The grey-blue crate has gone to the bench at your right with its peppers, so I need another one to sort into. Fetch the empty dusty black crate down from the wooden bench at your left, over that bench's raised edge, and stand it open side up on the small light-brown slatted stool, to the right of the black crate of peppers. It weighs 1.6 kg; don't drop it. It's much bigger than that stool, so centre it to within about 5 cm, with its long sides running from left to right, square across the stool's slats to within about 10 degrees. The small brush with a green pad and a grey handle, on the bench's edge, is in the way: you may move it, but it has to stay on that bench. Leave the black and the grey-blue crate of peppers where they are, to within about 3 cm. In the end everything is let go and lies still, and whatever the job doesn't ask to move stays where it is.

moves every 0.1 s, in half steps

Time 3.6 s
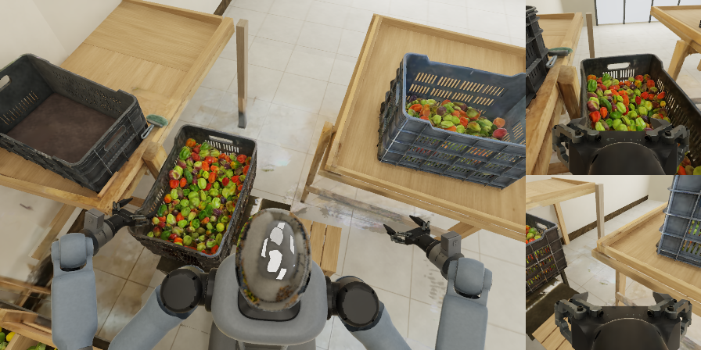C560 R625753347474558577595500531103e611725206 L400754363534559573590503456104e396723221

L503500503e497504505
L512502515502504493500e490512515
L525504533503510487500e476524533
L534504549504512482500e466534552
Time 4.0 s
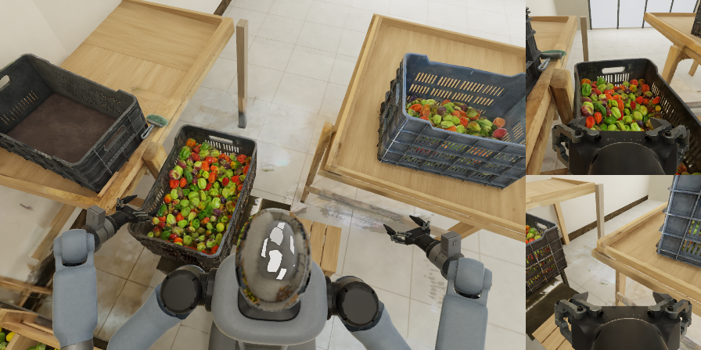C560 R625753347474558577595500531103e611725206 L404755367541556572588498452104e393726226

L546500562505516480500e460540569
L554498570504520478500e456540584
L559494580504522476500e452534600
L560488585503524479500e452522612
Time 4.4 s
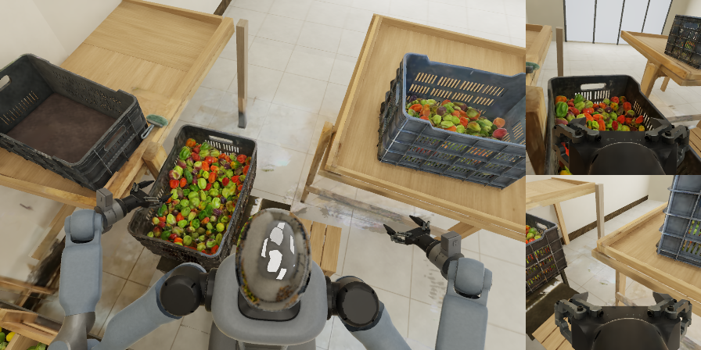C560 R625753347474558577595500531103e611725206 L416754382560546566578486439104e384733244

L556482586500524485500e452506621
L548476585500524492500e455488624
L532470582497522497500e458468623
L511462580496518501500e463446616
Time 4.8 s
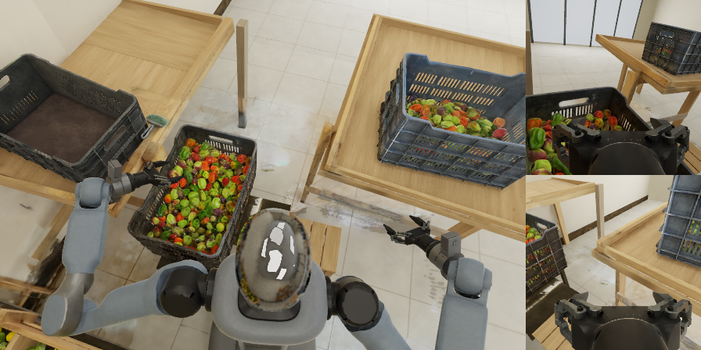C560 R625753347474558577595500531103e611725206 L427749399573543553565481426104e374729269

L487454576496512507500e469428600
L460446569497504513500e476412581
L434434561498498517500e483402559
L410426551498492517500e490398540
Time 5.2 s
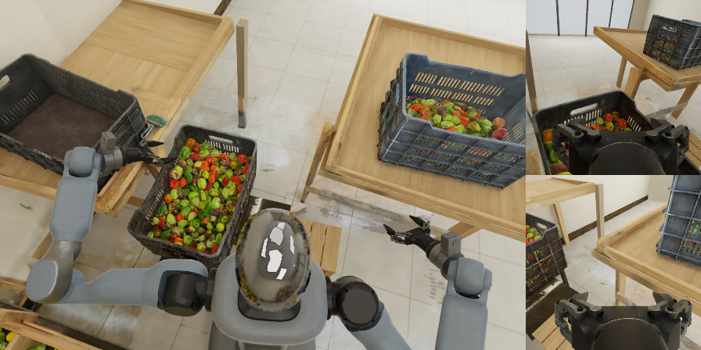C560 R625753347474558577595500531103e611725206 L418737412570551549564485425104e370711285

L388414538500484516500e494398518
L374412524501480518500e500408500
L372408510504478514500e505406486
L362400496506476513500e507416473
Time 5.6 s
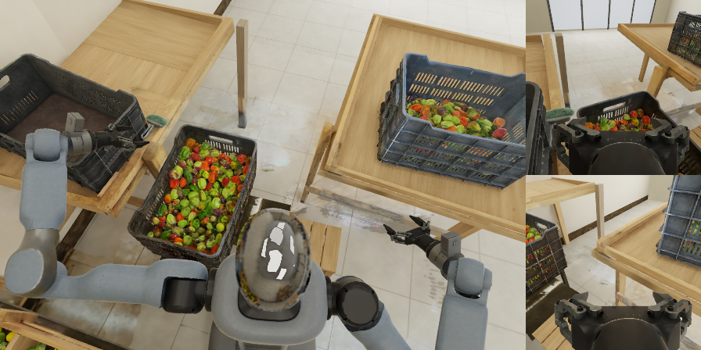C560 R625753347474558577595500531103e611725206 L394719416557558558575494434104e370692285

L376408486505478511500e509436471
L402430481504480507500e509452473
L424448481503484505500e508468475
L455468487503492503500e504482484
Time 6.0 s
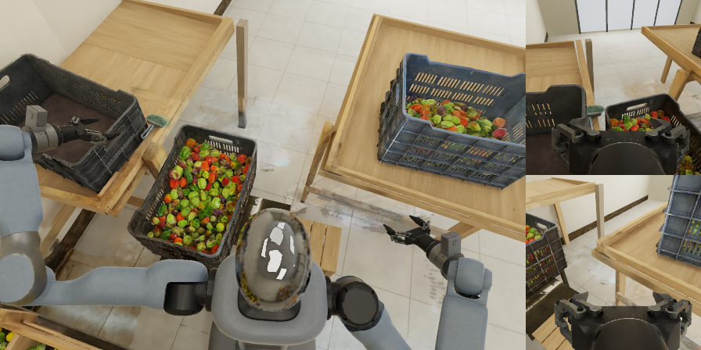C560 R625753347474558577595500531103e611725206 L376705412546559566582500443104e371682280

L482488494e502494493
L496500499
hold
hold
hold
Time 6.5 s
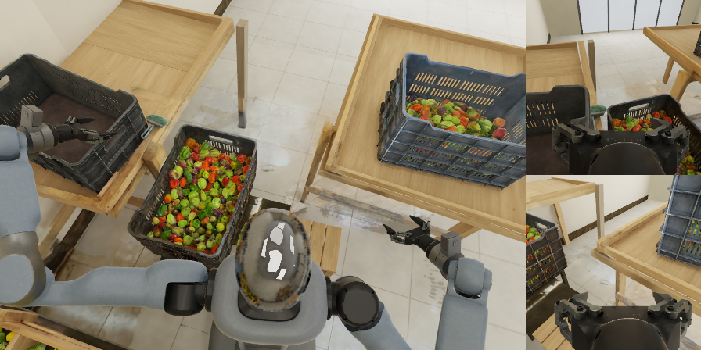C560 R625753347474558577595500531103e611725206 L375704412545559567583500444104e372681280

L487516497493496506464
L474532495489494511464
L464540495483492515473
L455548495480490518491e525428514
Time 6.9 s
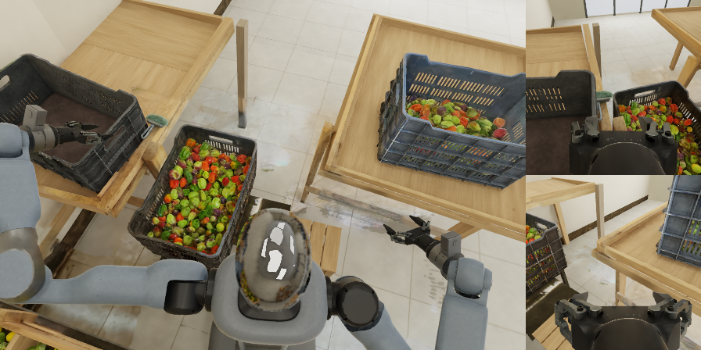C560 R625753347474558577595500531103e611725206 L369711411538568563585502447068e373676281

L455554495478488518500e529420521
L450562493475486521500
L461574494476488517500
L471574500477490514500
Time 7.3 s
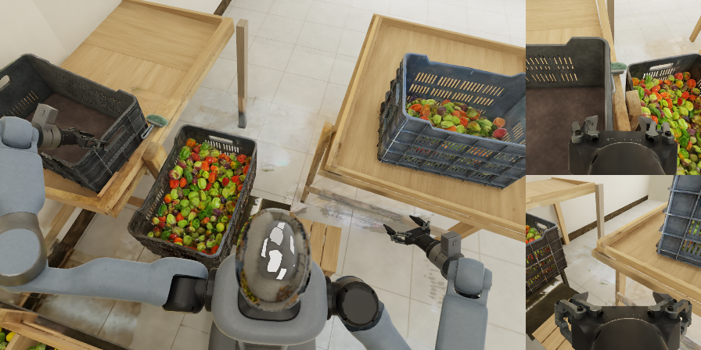C560 R625753347474558577595500531103e611725206 L361724410523582553589505454068e378665287

L484576500478490512500e527456547
L492572502480492512500e532454549
L493566498482494509500
L498560499485496506500
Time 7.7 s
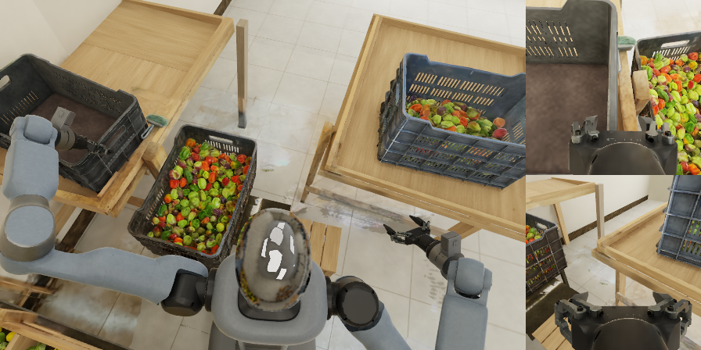C560 R625753347474558577595500531103e611725206 L359737410515589543591505458068e382659295

L499528502493498504460e515484525
L501504502498500501460e512484513
L496498499499500502460
L498502499500498500463
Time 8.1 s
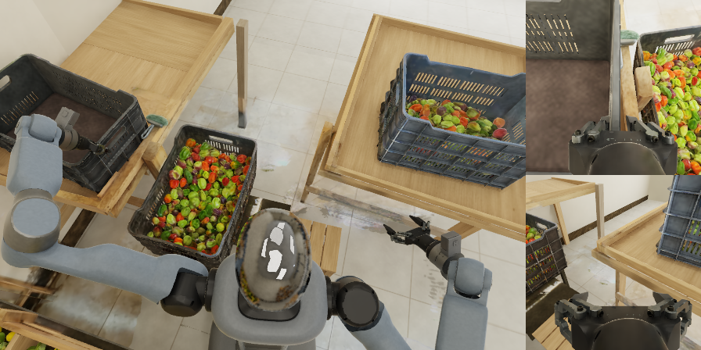C560 R625753347474558577595500531103e611725206 L358740411513590541591506459027e383657298

L504502499500500500474
L508502498499502498488
L508502498499500498490
L508502498499500498490
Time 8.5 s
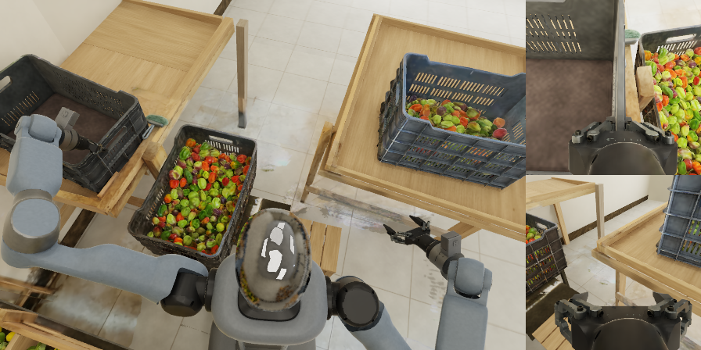C560 R625753347474558577595500531103e611725206 L358740411512590541591507459011e383657298

L508502498499500498490
L504502499
L504502499
L504502499
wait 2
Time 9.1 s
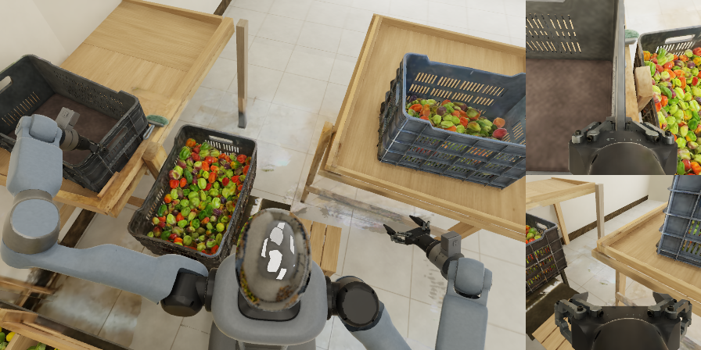C560 R625753347474558577595500531103e612726206 L358740411512590541591506459011e383657298

hold
hold
R480490512499502502469 L488480501499500498490
R459480524498502507469 L475460500499500496490
R436468538498500509478e530468513 L467422501499500496488
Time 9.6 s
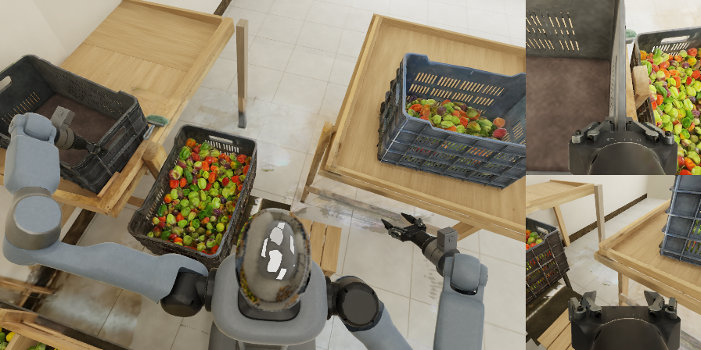C560 R621751349474558577595504530078e613726207 L358739410516591539591502459014e384657299

R430464541498502509494e539422508 L462392506499500498487e541460545
R424470539496502509500 L473378493501500498488e543452528
R422472540494502510500 L482380472502500499489
R420470540494502510500e546424533 L501420435502500501491
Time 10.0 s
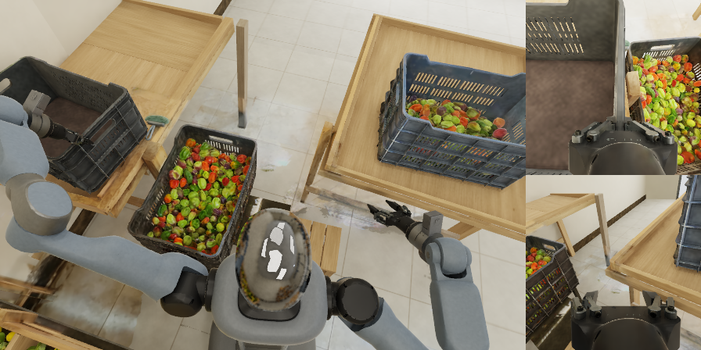C560 R607743359472556577596513526073e621712211 L355720405521591536590495458010e390650304

R419470538496502509500e546436541 L509454411505498505491
R421470538496502509500 L511476395503498505491e523450386
R422468540496500509500 L514476397504500507491e540446396
R420466540496500509500e550470569 L518476398504498507491
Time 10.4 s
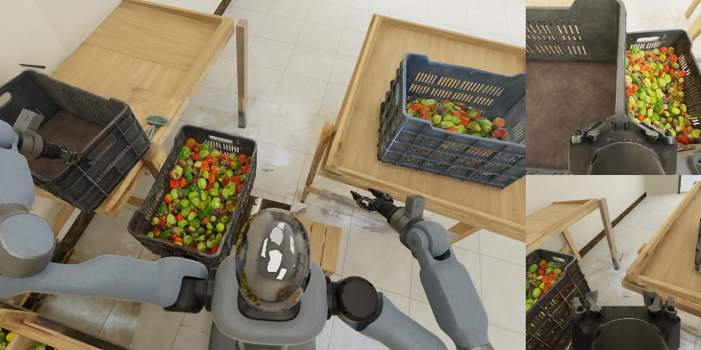C560 R589735369469556577595523522073e633703224 L362716381522591536590495457010e395640279

R420466540496502509500e549466576 L523480401504498507491
R419468536496502509500 L545482411504498507490
R418468532496502509500 L562484421506496507490e579458408
R417466531496504507500 L578486437508496506490e592454419
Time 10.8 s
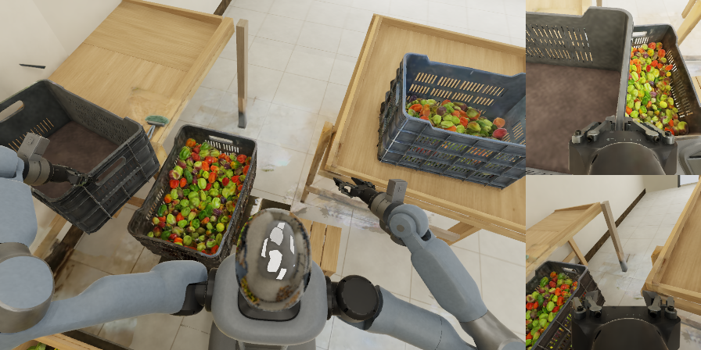C560 R575729376467556576594530518073e641700239 L372714365521590538591496458012e404634261

R415466529496504507500 L583490447506496509490
R412466526496502507500 L589494453506498507490
R414464525494502508500 L591494455506498507490e594478435
R413462523494504508500 L593494462506498509490e603480443
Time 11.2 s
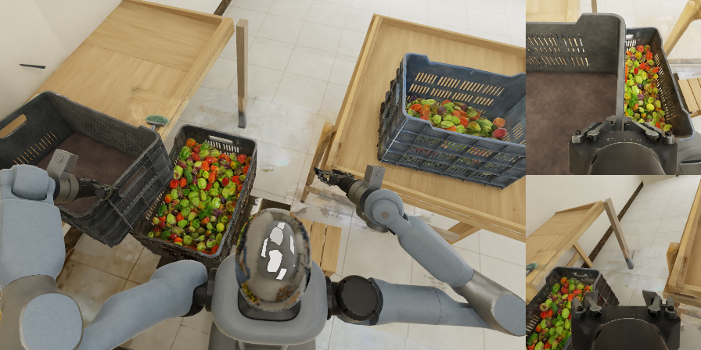C560 R556722382467558574592537512073e648700271 L396713354519589542592499460010e424629244

R415460523493504506500 L594498464504498507491
R412462519493502506500 L595500476506498507491
R414462519494504508500 L602500487510500506492
R413464515491506506500 L605502497510502506492
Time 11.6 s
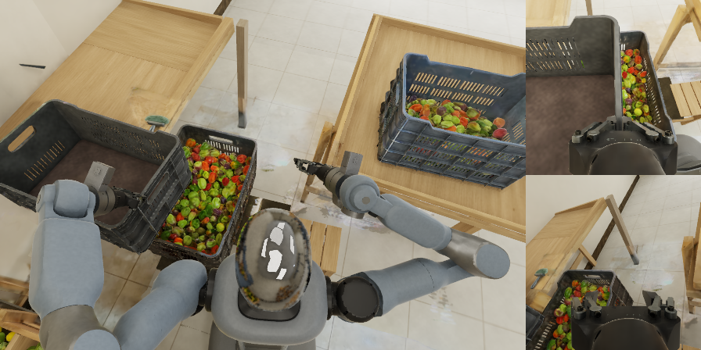C560 R538715386467561572590542506073e643697301 L418714349517587546592502461010e440630233

R413464515491504506500 L607504504510502506491
R413464515491504506500 L609506512509502504491
R415466517491506506500 L608506517509504504490
R413466515491504506500e425468597 L604508526510504506488e507512481
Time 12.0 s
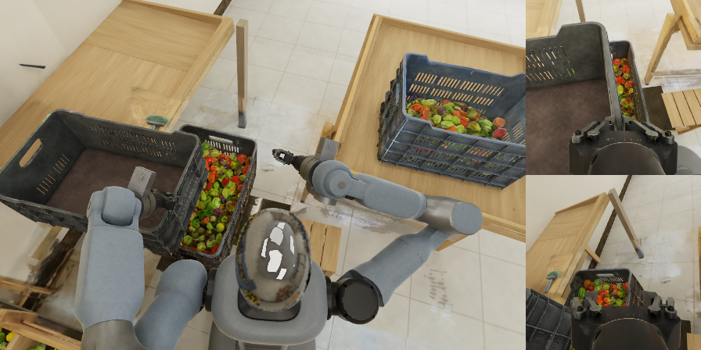C560 R520709388466565569589546500073e629689325 L441717351516585550592505461015e451631229

R415468517491504506500 L602506535510502506487e494508491
R413466515492504508500 L598506548507502504485
R415466517492506508500 L589510561506500507484
R415472515491506506500 L569510573506498509482e510452576
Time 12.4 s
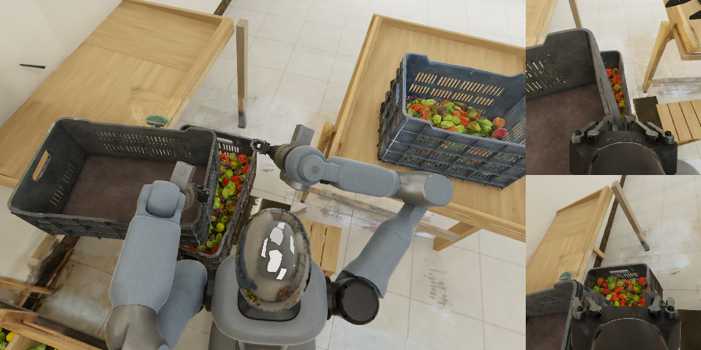C560 R501702391465567566586551494073e612683341 L462721360515584553593507463020e455627235

R413478515493504506500 L561506579506498507481e494454586
R412490513497504503500 L547498574505498505480
R414502511 L539494568506500507479
R425520508 L517488547508500506480e474486542
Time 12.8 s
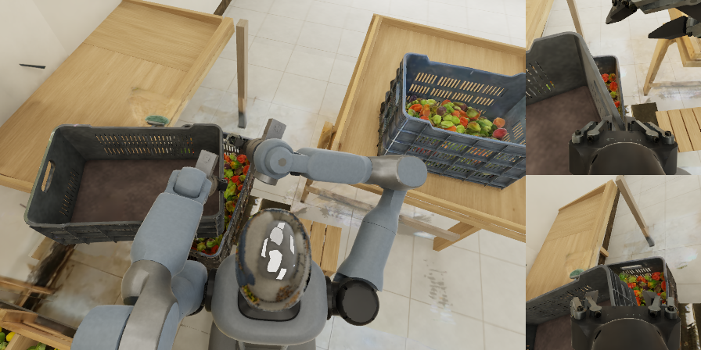C560 R483702393465567565585553491073e596677350 L472724371513584553593508465014e455620250

R440534508498502501500 L501480529507502504490e448496516
R458542505 L493488512503500503494
R472544503 L491490513503498505500
R488526503e494498502 L489490511505498505500e464502505
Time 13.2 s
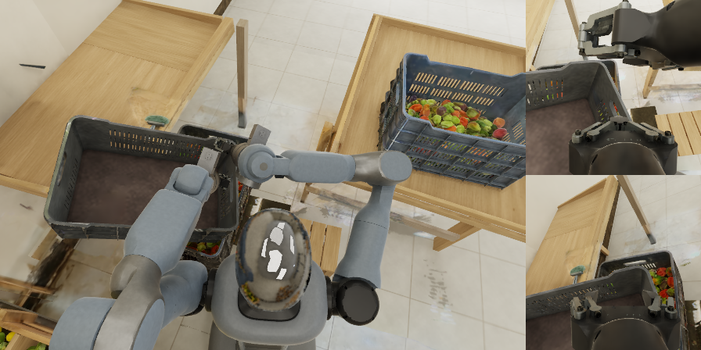C560 R475709394465568565584553490073e589678353 L473723373513583554593508464000e449620252

R500500500 L500500500500500500500
R500500500 L500500500500500500500
R498504501 L491498505
R498506499 L491496506
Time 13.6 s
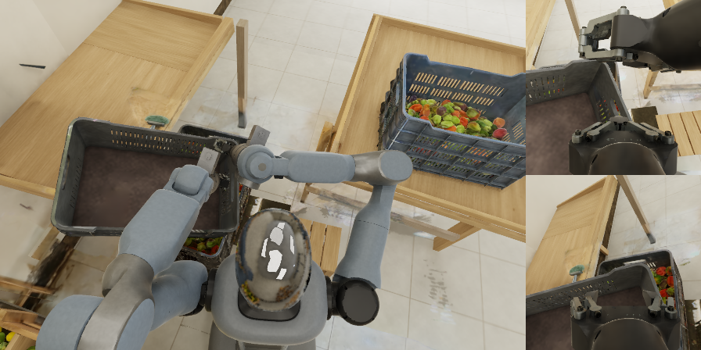C560 R475709394465568565584553490073e589677352 L473723372514583554593508464000e445620253

L493496506
L493496506e512500497
L493496506e512500497
L493496506
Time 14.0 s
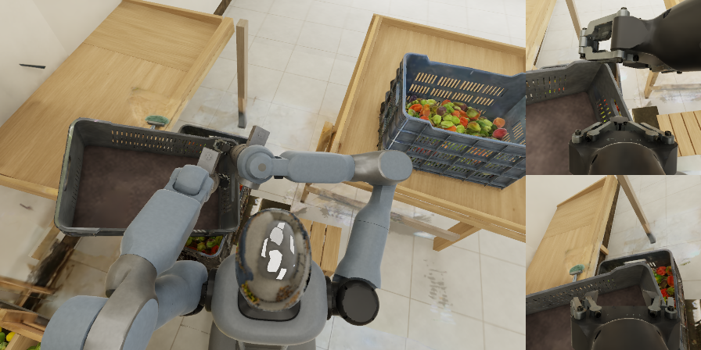C560 R475709394465568565584553490073e589677352 L473723373513583554593509465000e447620252

L497496503
hold
hold
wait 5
R504512501501498504500 L470486498504496501540
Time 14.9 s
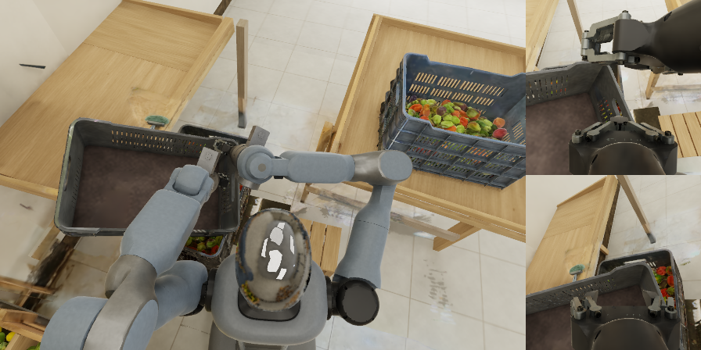C560 R475710394465568565584553490073e589677352 L472723373512583555593509465000e447620252

R508524500503496505500 L442470493507494502540
R514536498505494505500 L420460486509490502540e426540439
R513538494508492506500 L407454486513488503539e423550430
R517546495506492509500 L405454486513490503527
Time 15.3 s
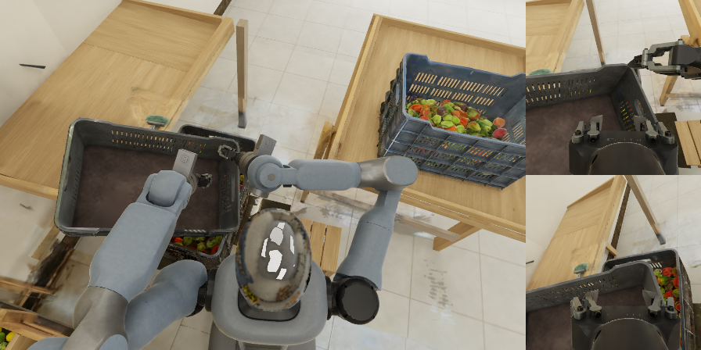C560 R477716394458562566581558497073e597685351 L454713371505578562595515472058e435629238

R517550495506492509500 L403454485511490503514
R517552495506492509500 L401454485513490503500
R517552493507492511500 L399456488513488503500e503544441
R519554493505492511500e551570474 L399462486511488503500e520532451
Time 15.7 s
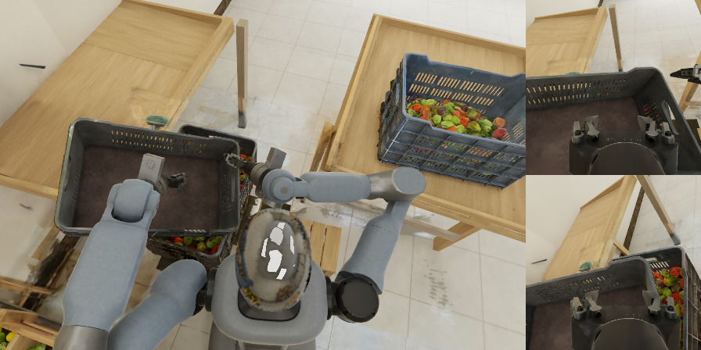C560 R480726394449554567576564506073e607696347 L433705368498573569596521481067e430639226

R519556493505492511500e550566470 L393464485512488505500
R519554493503492512500 L394470485512490505500
R521554492503494510500 L394474485511490503500e518518474
R519554495505494511500 L392480483511490503500e533504483
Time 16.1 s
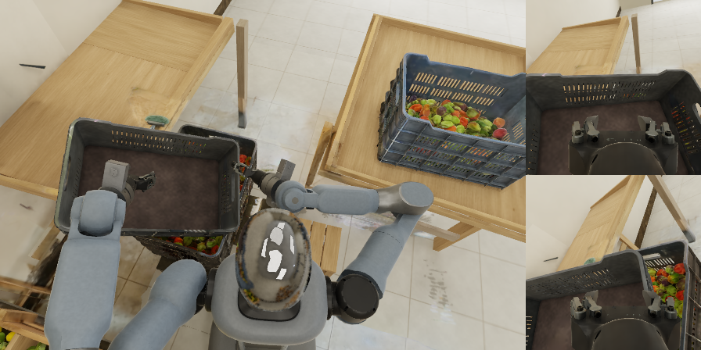C560 R483736393441546566570571513073e617707340 L411698365490566574596526489067e431645219

R517556495503492512500 L385484481510490506500
R520558497501494510500e542500462 L390490484509492504500
R520554499503496510500e535486468 L391492486509492504500e495506497
R515548500502496508500 L388494484510490506500e501498502
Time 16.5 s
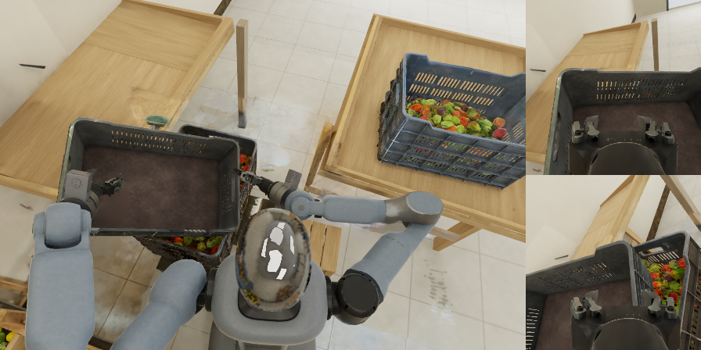C560 R485746392434539564562576519073e624710333 L388696362483560578595531497067e430648217

R509548502500496508500 L385496479508490506500
R502546506502498506500e502494499 L388496483509492504500
R500546508501500504500e491480513 L386494485510492506500
R492532508 L399512494507492504500
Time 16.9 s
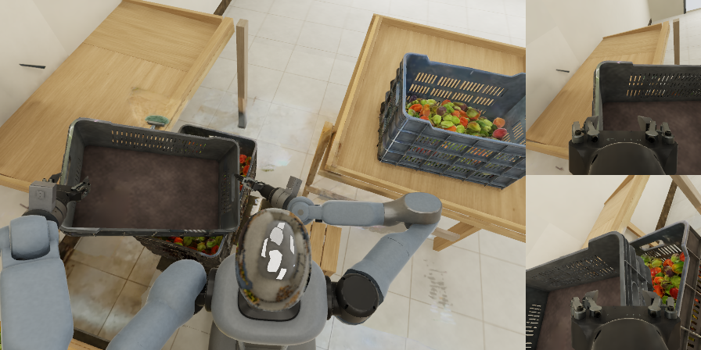C560 R485754391430535563558579521073e625710332 L367695359477555580593536503067e426650217

R490530511 L410530504505494503500
R486524510 L435544511
R488524507e479484522 L455546516
R493512506e488480516 L478528512
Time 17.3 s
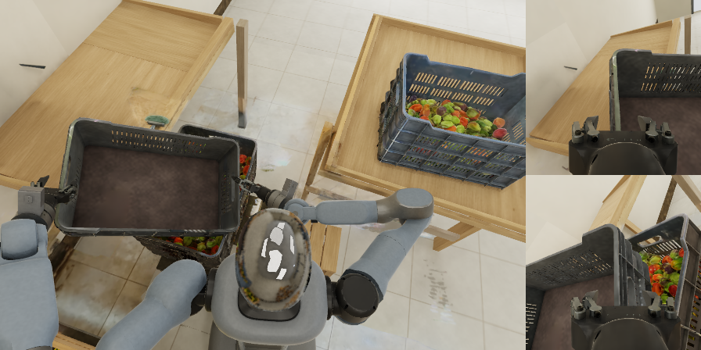C560 R482759392430535563558579521073e621710336 L353703361474552581593537506067e416652221

R502502508 L492510502
R504500507
R504498507
R504498507
R504498507
R503500505
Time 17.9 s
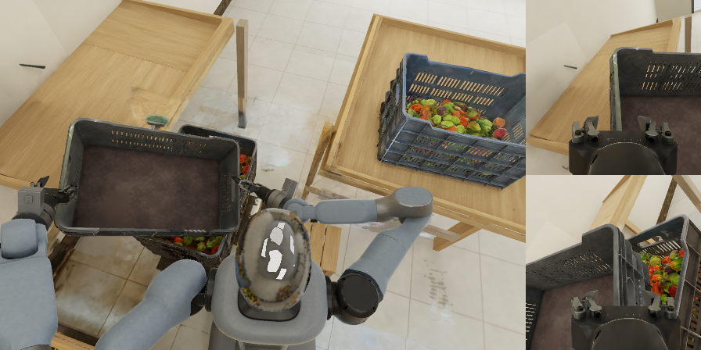C560 R482760393431535563558578521073e620709337 L352704361474553581593537506067e416652221

hold
hold
hold
hold
R490508503500500500489 L494516508500500500490
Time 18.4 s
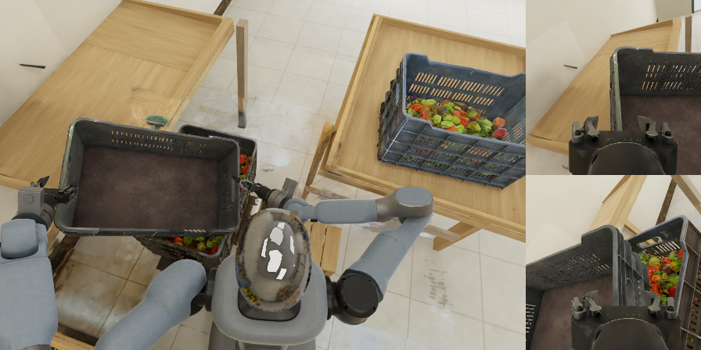C560 R482760393431535563559578521073e621709337 L352704361474553581593537506067e416652221

R482516503500500500489 L487530514500500500490
R475524500498498501492 L486540518500500500493
R478528502 L484540519
R480526501e473496524 L488536516
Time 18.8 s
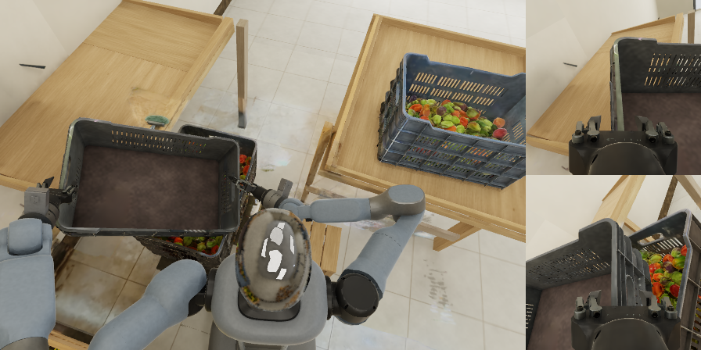C560 R478763394430535563558579521063e616711340 L349712365473552581593537507057e410654224

R482524501e473492524 L489530513
R490512501502500499460 L494516508499500498460
R498504501500500500460 L499506502499500498460
R497502497500500500460 L500500500500500500460
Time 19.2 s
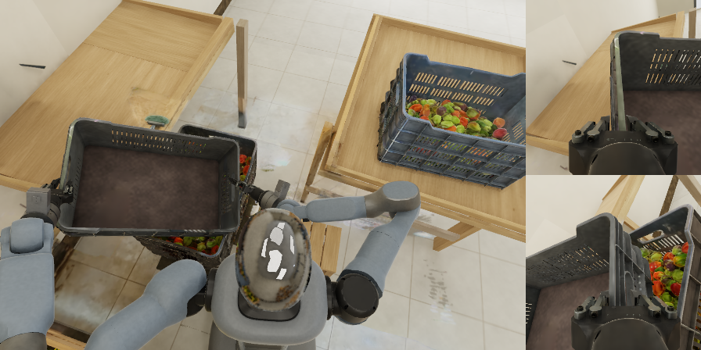C560 R475765394430534563558579521028e614710342 L347714366473552581593537507021e407655226

R499502498500500500467 L502502501500500500473
R504512501498502499477 L502502501500500500486
R506512500498502499479 L507502502499502498490
R506512500498500499479 L506502500499502498490
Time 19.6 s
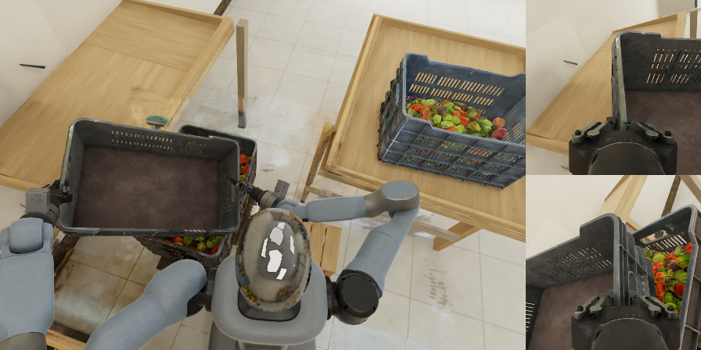C560 R475764394430534563557579522022e613710342 L347714366473552581593537507011e407655226

R506512500498500499479 L504502501500502500490
R506512500 L504502501
R506512500 L504502501
R506512500 L504502501
R506512500 L504502501
R506510500 L504502501
R506510500 L504502501
R506510500 L504502501
R506510500 L504502501
R506510500 L504502501
R506510500 L504502501
R506510500 L504502501
R506510500 L504502501
R506510500 L504502501
R502484501498500494490 L495500503499500496490
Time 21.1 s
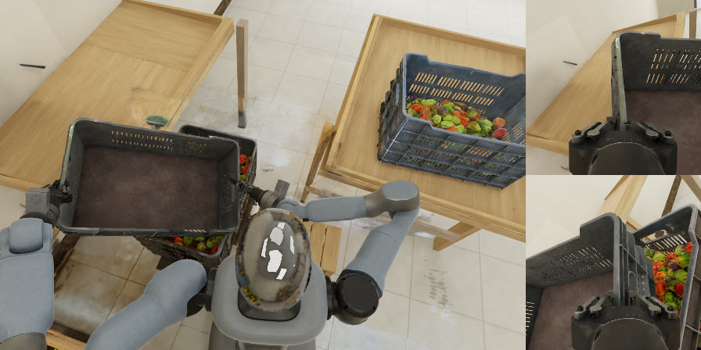C560 R475764394430535562558579521021e614710342 L347714366473552581593537507011e407655226

R499458502498500492490 L487498506498500492490
R493426506499500490490 L473494509499500488490
R500500500500500500490 L500500500500500500490
R500500500500500500490 L500500500500500500491
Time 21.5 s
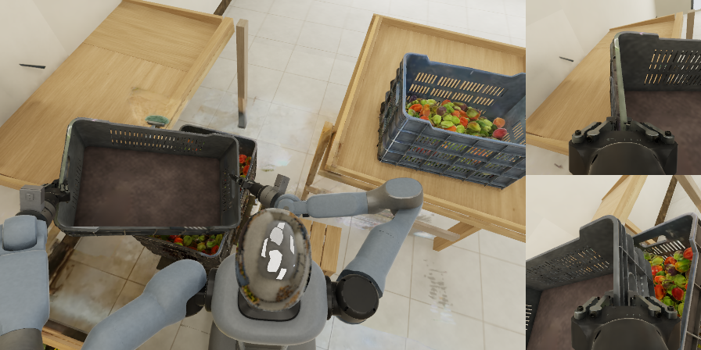C560 R476763395432539562561577519021e613706343 L347715367477554581595532505011e405655228

R502526485490500492479 L510496508
R498486501499500498481 L494502502
R496488501502500501481 L493502498
R496488501502500501481 L493502498
R491482505 L490498501
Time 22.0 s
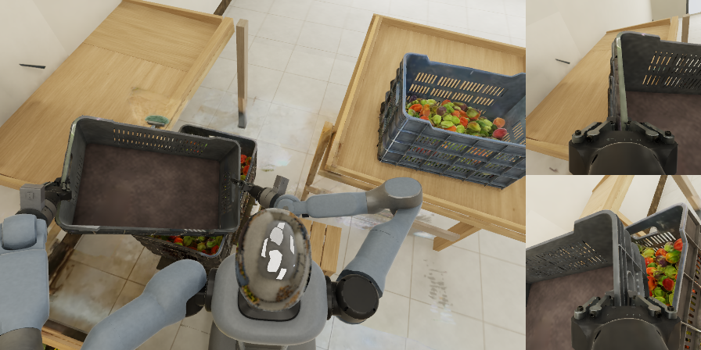C560 R477765394433544560564575516020e613706343 L348714368479554581595531504010e405655228

R486476508 L484492502
R480472512 L479486506
R475468513 L473482507
R473462514 L471478508
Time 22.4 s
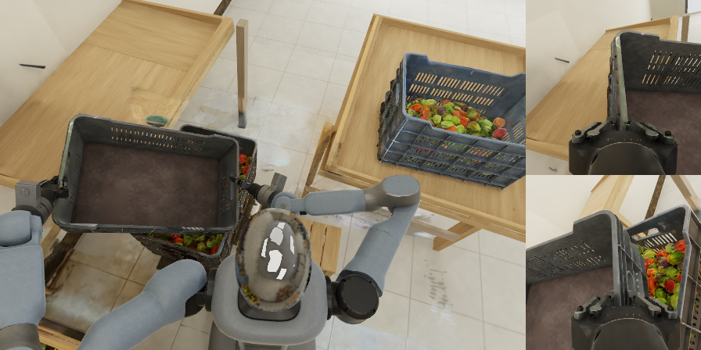C560 R475763395434545560565575515020e611705345 L346713369480555581595530503011e403654230

R471460514 L470476510
R478466510503498503490 L477478506
R485474506505498505490 L484482502
R489478505505498505490 L490484503
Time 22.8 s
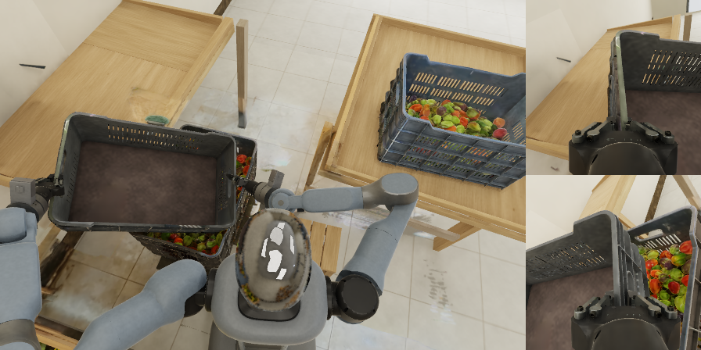C560 R473761397434545560565575515020e609704346 L343713370479556580595530504011e402654231

R489480505 L492484502
R490480503 L492484502
R490480503 L492484502
R492482502 L492484502
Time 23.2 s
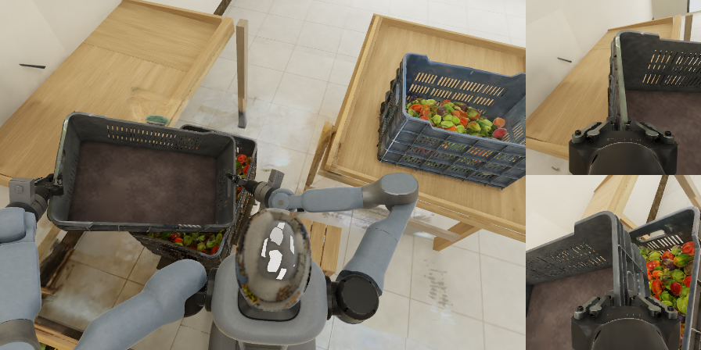C560 R472760397433544560564575516020e609704346 L343712370479556580595530504011e402654231

R494486502 L496488501
R496492501 L498492501
R498494501 L499494502
R498496501 L501496502
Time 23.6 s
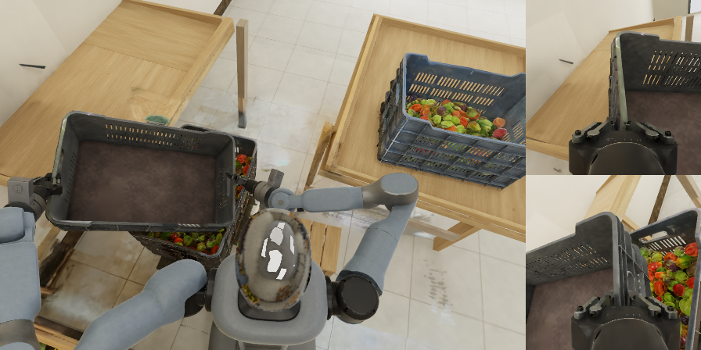C560 R472759397433543560563576517020e609703346 L342711370479555581595531504011e402654231

hold
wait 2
R498488501499500498490 L496500501
R496476501 L492500502499500496490
R496470501501500496490 L488502503498500494490
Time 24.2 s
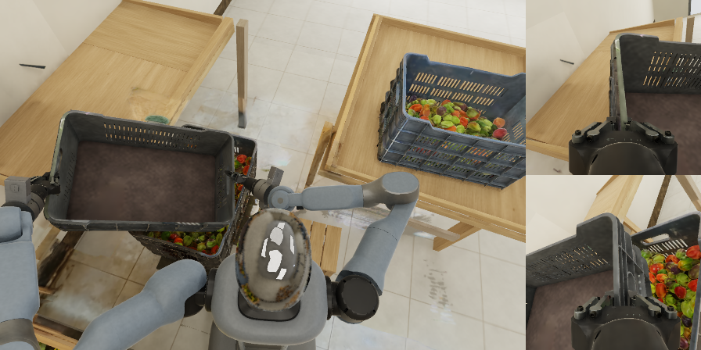C560 R471755398433543561564575517020e609701346 L341710371479555581595530505011e402654232

R497472497 L488504503497500495490
R497474497499498496490 L490504503
R497474497499500496490 L490502503498500494490
R498470499500500494490e497492503 L491504505498500492490
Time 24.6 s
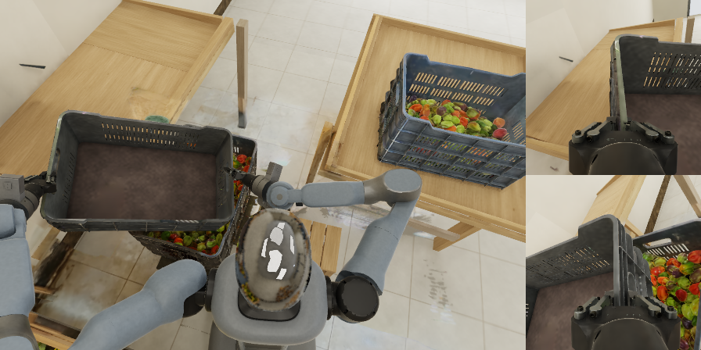C560 R471750398434545561566573517021e608698346 L339710371480556580596527505011e400654234

R495470497e497496503 L491502505498500494490
R495472497499500496490 L491500505498502494490
R495474497498500494490 L491502505497502495490
R495472497498500494490 L489502505497500495490
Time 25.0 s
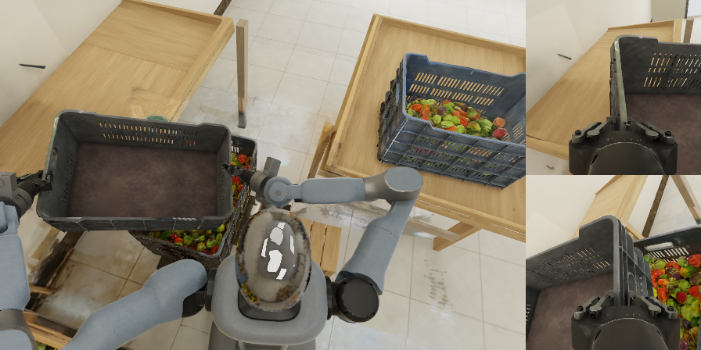C560 R470744398436548561569571516021e607695347 L337710372483558580597523504011e398654236

R498482499e499506502 L495502503
R498482499501500496490e499510502 L495504503498500494490
R498480499498500494490 L496504507498502494490
R498474499498500494490 L494504508498502494490
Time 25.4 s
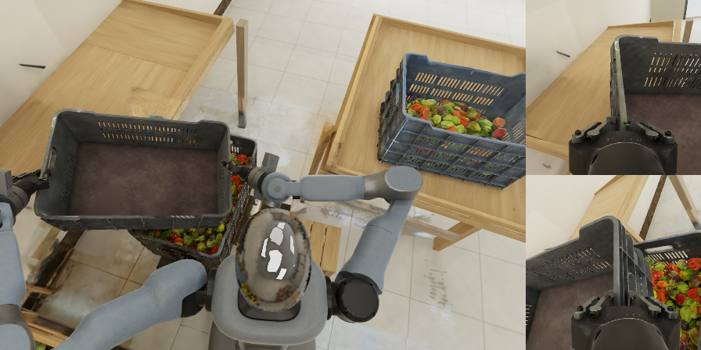C560 R470739398439550561571568516021e606694348 L335710373485559579598520503011e396654239

R498472499498500494490 L494500508498502494490
R495472497e491504506 L491502506498502492490
R495472497498500494490e489512507 L491502506498502492490
R495480497 L493502506
